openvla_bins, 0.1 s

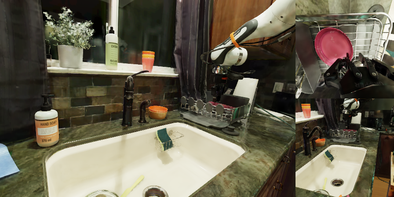R 444 11 925, -7 97 24, -80 9 -59, 42. Camera 294, 7 -98 -20

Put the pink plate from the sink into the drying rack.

130 114 122 128 128 128 239
